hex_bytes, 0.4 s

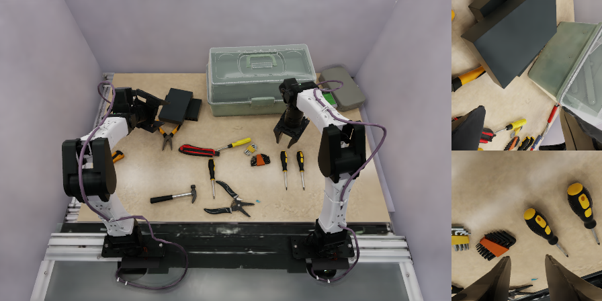R 225 883 518, 7 100 1, 83 -5 -55, 36. L -229 846 621, 32 65 69, 33 -76 56, 82. Camera 975, 1 88 48, 100 -1 0

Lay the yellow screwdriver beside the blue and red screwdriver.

6AF57E7CF808863A469A58008008008008008001CF
